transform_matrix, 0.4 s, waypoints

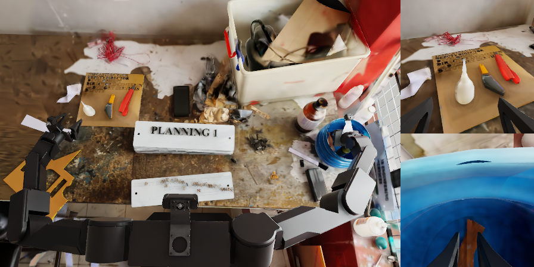R 464 -658 53, 55 11 -83, 8 -99 -8, 19. L 489 496 123, 90 -35 -25, -36 -93 0, 75. Camera -7 -44 1234, 37 -1 -93, 1 -100 1
right matrix: 0.830 0.077 0.553 0.464 0.022 -0.994 0.106 -0.658 0.558 -0.076 -0.827 0.053; gripper: 0.019
left matrix: 0.233 -0.358 0.904 0.489 -0.091 -0.934 -0.346 0.496 0.968 -0.001 -0.250 0.123; gripper: 0.075

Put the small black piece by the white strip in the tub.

right matrix: 0.821 0.097 0.563 0.471 0.038 -0.993 0.115 -0.654 0.570 -0.072 -0.818 0.060; gripper: 0.021
left matrix: 0.232 -0.358 0.904 0.489 -0.088 -0.934 -0.347 0.496 0.969 0.001 -0.249 0.123
